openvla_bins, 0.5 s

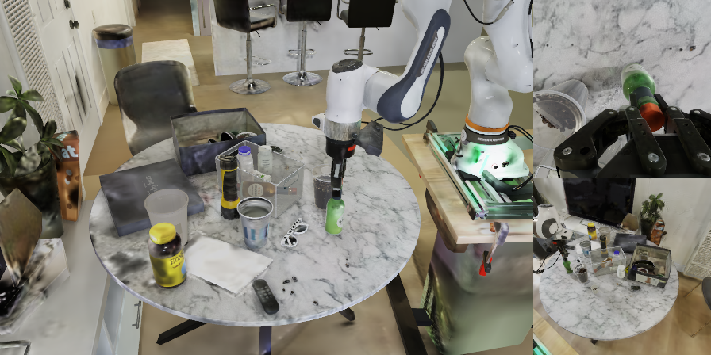R 191 32 1130, 3 84 54, -26 53 -81, 25. Camera 797, 0 -84 -54

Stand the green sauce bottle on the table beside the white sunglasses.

128 129 129 128 128 126 0
